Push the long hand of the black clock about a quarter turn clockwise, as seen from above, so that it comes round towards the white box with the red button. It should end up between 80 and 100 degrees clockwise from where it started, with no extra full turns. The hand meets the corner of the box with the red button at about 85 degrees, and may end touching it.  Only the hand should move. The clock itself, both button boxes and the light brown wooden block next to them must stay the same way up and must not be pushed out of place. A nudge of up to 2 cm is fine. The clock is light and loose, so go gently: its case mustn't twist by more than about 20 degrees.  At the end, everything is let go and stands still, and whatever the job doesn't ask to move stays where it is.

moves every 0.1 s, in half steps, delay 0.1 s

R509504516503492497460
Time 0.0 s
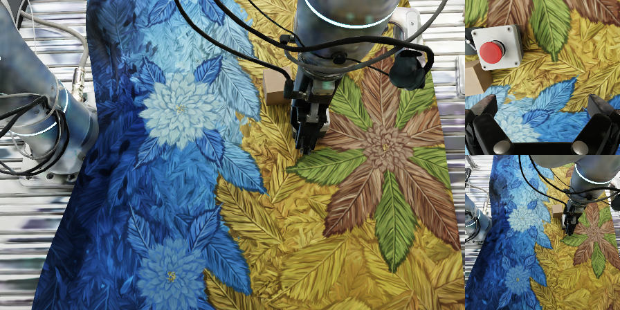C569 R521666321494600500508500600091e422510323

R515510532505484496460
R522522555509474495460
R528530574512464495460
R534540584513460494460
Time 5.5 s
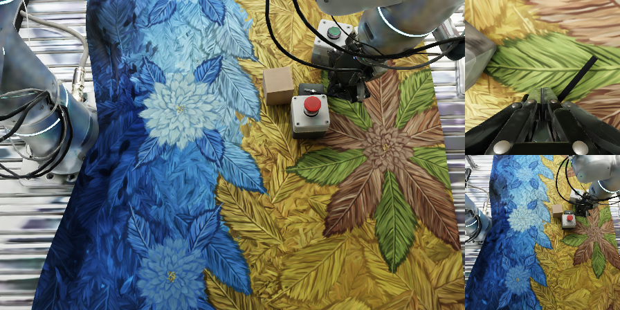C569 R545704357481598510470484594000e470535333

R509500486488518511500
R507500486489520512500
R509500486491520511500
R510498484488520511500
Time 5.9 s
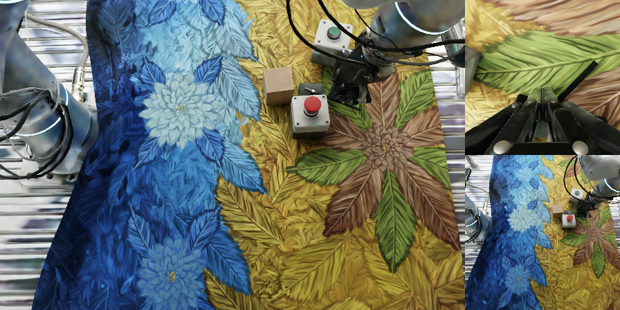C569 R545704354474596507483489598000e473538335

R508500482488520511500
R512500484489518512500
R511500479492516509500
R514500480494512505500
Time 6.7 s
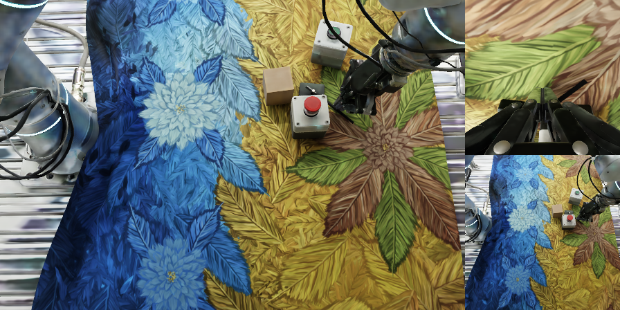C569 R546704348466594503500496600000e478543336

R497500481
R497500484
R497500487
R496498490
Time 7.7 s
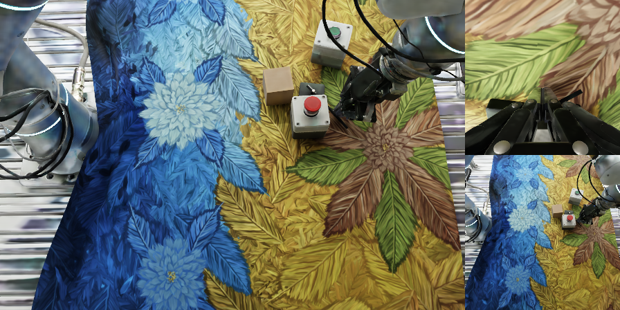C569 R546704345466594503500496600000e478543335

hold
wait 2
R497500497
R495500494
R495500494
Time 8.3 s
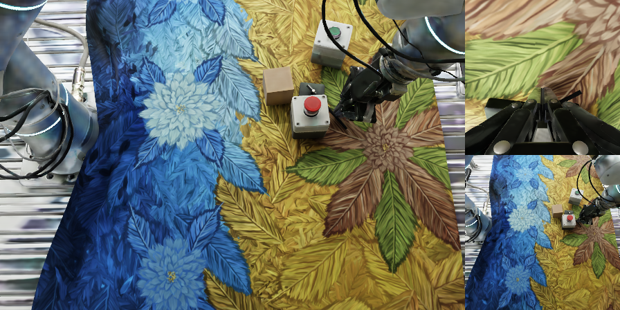C569 R545704344466594503500496600000e478543335

hold
hold
hold
hold
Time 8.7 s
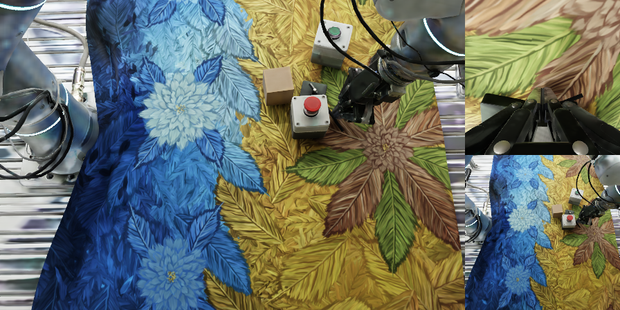C569 R545704343466594503500497600000e477542335

R507500505
R512498508
R521482511
R524468516
R530436516499500498527
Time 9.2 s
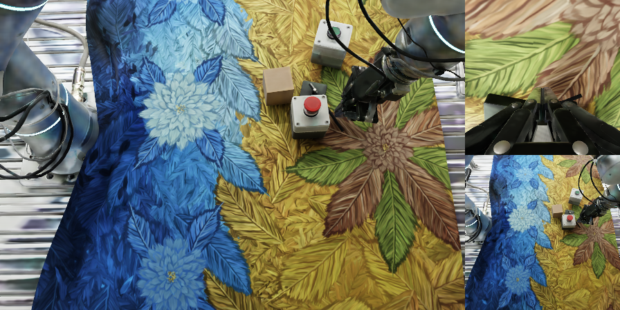C569 R547700344465594503501497600001e477541335

R532410515500500497527
R536394514502500496540
R536392511502500496540
R529416506500500497540
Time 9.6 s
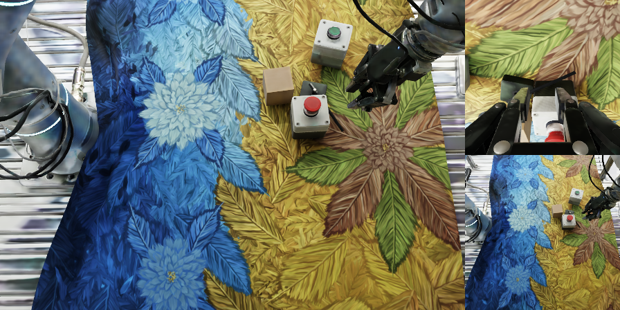C569 R551684345465593503500497600041e474539335

R524438506500500497540
R514470507502500499538
R505490506502500499525
R501498504500500500512
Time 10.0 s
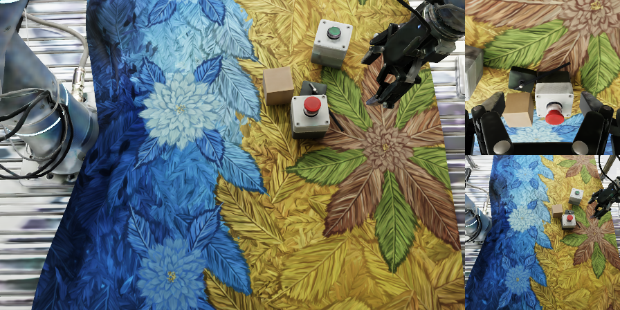C569 R554676345466594503500497600091e472537334

R498500504
R500500506
R500500506
R498500504
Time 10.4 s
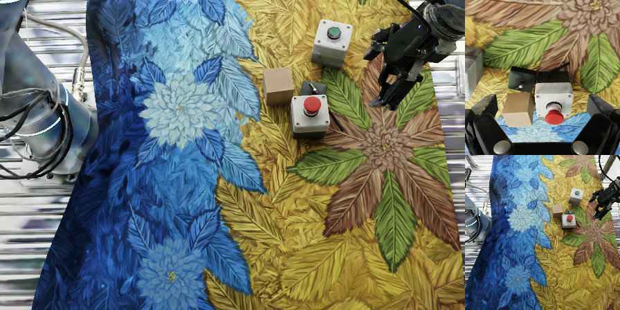C569 R554676345466594503501497600091e472537334

R498500504
hold
hold
hold
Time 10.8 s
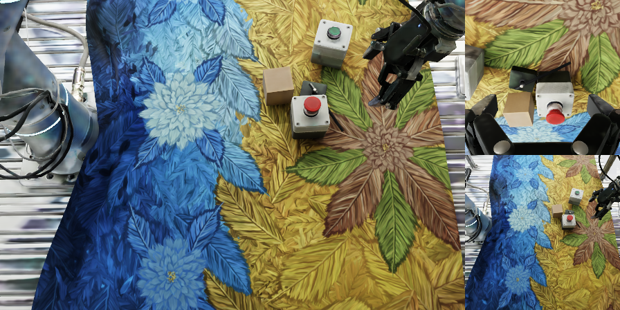C569 R554676346466594503500497600091e472537334

hold
hold
hold
hold
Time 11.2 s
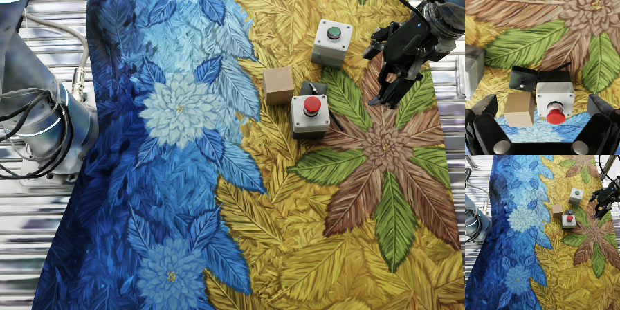C569 R554676346466594503500497600091e472537334

done
